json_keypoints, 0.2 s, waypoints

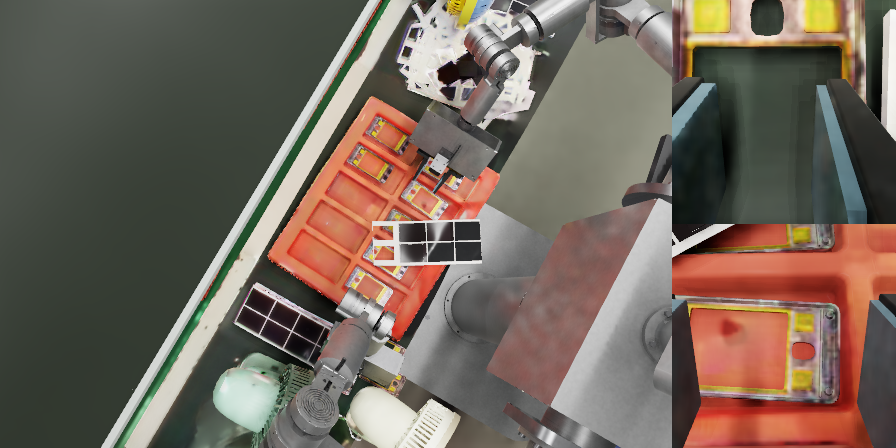R 315 -141 122, 4 64 -77, 100 -6 0, 40. L 260 282 19, -1 44 -90, 100 4 1, 21. Camera 360 141 1268, 6 -9 -99, -87 -50 -1
{"right": {"points": [310.2, -217.2, 214.4, 284.7, -139.1, 121.9, 344.6, -142.6, 121.9]}, "left": {"points": [260.8, 228.9, 126.5, 280.2, 282.5, 18.9, 239.0, 280.7, 18.5]}}

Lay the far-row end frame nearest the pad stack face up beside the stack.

{"right": {"points": [310.0, -218.2, 212.2, 284.6, -140.4, 119.5, 344.3, -143.8, 119.5]}, "left": {"points": [261.1, 229.3, 124.5, 285.9, 283.1, 16.9, 233.7, 280.8, 16.4]}}
